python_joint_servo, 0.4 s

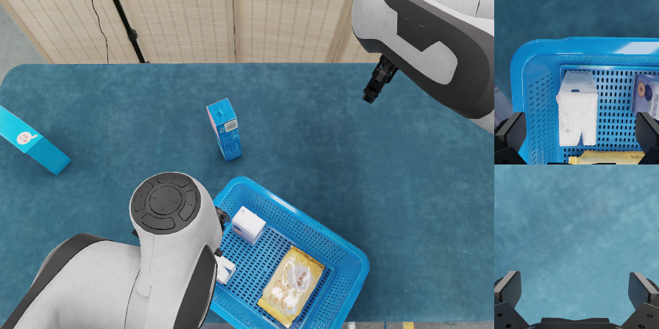R joints -7 10 4 -107 -1 117 -102, 603 -287 276, 0 0 -100, 81 -59 0, 85. L joints 6 -31 -44 -161 -30 132 -113, 293 55 173, -1 0 -100, 84 -55 -1, 85. Camera 199 -22 824, 39 -1 -92, -1 -100 0
right.servo_j([-0.130, 0.180, 0.070, -1.870, -0.011, 2.046, -1.784])
right.gripper.move(0.085)
left.servo_j([0.108, -0.548, -0.762, -2.805, -0.525, 2.310, -1.970])
left.gripper.move(0.085)

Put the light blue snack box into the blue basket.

left.servo_j([0.230, -0.562, -0.646, -2.785, -0.440, 2.269, -1.796])
